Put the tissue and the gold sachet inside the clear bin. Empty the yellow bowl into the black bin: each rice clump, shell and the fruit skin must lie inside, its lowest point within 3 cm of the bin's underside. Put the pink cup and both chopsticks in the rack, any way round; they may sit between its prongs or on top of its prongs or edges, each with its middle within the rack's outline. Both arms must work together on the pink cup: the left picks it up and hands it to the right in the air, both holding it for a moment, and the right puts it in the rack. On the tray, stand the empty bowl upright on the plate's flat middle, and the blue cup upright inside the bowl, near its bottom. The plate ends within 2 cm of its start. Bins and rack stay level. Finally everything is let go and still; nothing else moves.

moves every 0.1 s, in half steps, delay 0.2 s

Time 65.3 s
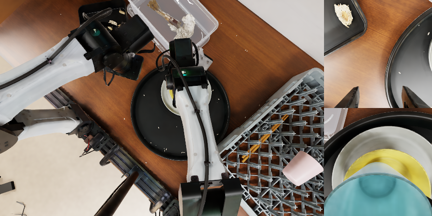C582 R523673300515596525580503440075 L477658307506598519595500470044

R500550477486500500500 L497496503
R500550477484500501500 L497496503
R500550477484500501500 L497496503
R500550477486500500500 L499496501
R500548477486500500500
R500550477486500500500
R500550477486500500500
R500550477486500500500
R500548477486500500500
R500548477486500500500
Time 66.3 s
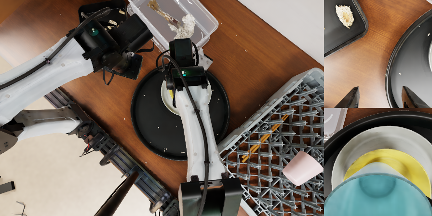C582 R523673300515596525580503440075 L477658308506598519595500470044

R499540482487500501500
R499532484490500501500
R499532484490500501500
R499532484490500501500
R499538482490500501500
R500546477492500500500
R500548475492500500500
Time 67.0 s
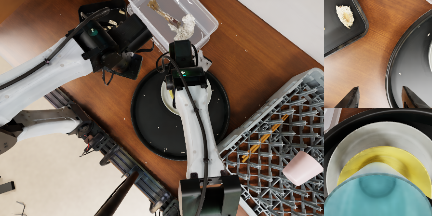C582 R524675299515596523580501440075 L477658308506598519595500470044

R499542473492500500500
R499532479493500501519
R499530482493500501519
R499502484493500501511
R497472494497500503500
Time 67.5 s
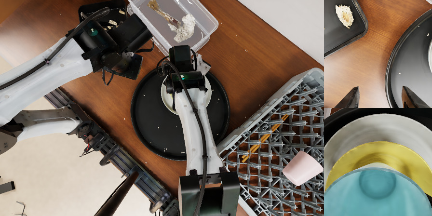C582 R524680298516596522580501440087 L477658308507598519595500470044

R497434497
R496398510508500503500
R503366497510498504500
R513346479510494504500
R532376438508484506500
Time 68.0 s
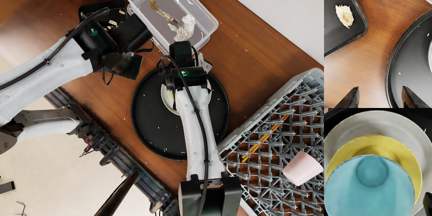C582 R524672295516597517580497441092 L477658308507598519595500470044

R549418402506476509500
R556472374496472507500
R547506379490468507500
R527522407490470507500
R517524428493474507500
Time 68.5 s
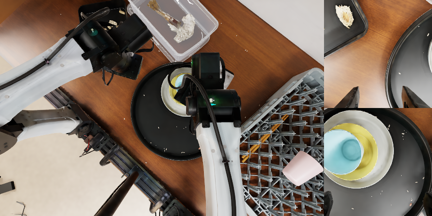C582 R533653279514597522586500448092 L477658308507598519595500470044

R506520452496480507500
R503520463496484507500
R499522479497490506500
R493524484494494506500
R490522487494496506500
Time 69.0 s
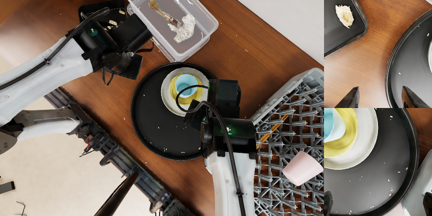C582 R537656268510597520592499460092 L477658308507598519595500470044

R490520490494496506500
R490520490494496506500
R490518490494498506500
R490518490494498506500
R490518490494498506500
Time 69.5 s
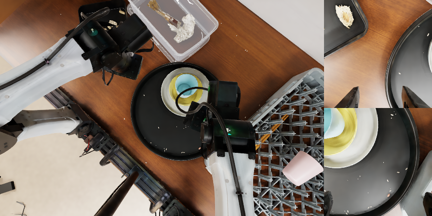C582 R537657267510597520592498462092 L477658308507598519595500470044

R490518490494498506500
R490518490494500506500
R490518490494500506500
R492518489494500506500
R492518489494500506500
R492518489494500506500
R490518490494500506500
R490518490494500506500
R492514491497500506500
R493512493497500506500
R493512493497500506500
R492508494
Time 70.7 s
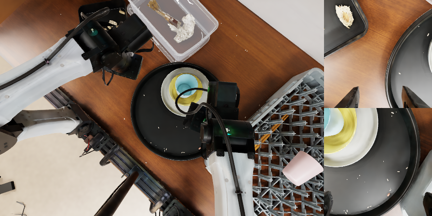C582 R537658267510598519593498462092 L477658308507598519595500470044

R493508496
R493508496
R493508496
R493508496
R494508494
R494508494
R496506496
R497504497
R497504497
R497504497
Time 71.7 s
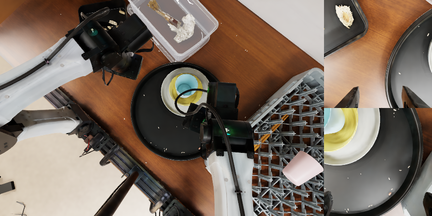C582 R536659266508598519593499463092 L477658308507598519595500470044

R499504496
R499504499
hold
hold
hold
hold
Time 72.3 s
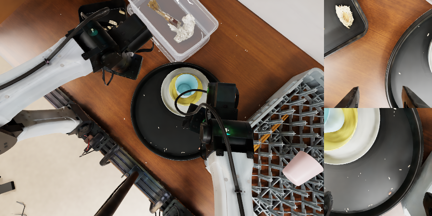C582 R536659266508598518593499463092 L477658308507598519595500470044

hold
hold
hold
hold
hold
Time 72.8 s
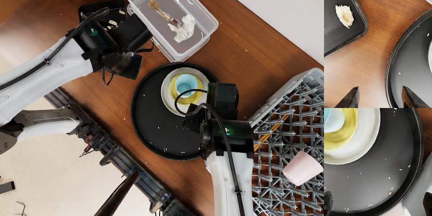C582 R536659266508598518593499463092 L477658308507598519595500470044

done
